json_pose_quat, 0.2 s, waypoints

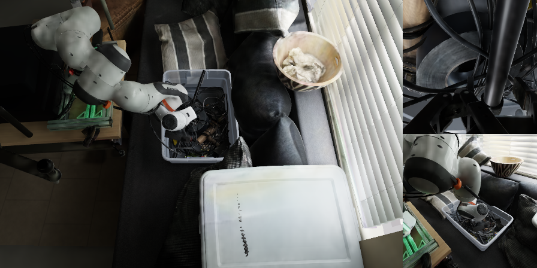R 433 -114 -225, 19 50 -84, -93 36 0, 50. Camera 472 -891 1128, 2 45 -89, 100 -6 -1
{"arm": {"position": [0.433, -0.114, -0.225], "rotation": [0.232, -0.544, 0.791, 0.158], "gripper": 0.050}}

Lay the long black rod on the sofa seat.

{"arm": {"position": [0.430, -0.116, -0.228], "rotation": [0.220, -0.549, 0.791, 0.157]}}
